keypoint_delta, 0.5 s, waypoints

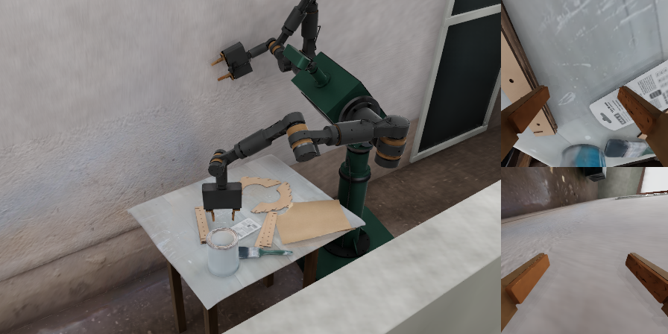R -148 857 2004, -88 35 -32, -33 -94 -11, 72. L -103 1181 1389, 0 100 1, 100 0 5, 66. Camera 1224, 0 56 83, 100 0 0

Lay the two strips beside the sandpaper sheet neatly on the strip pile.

R500500500500500500500500500 L662501437493500476505499520
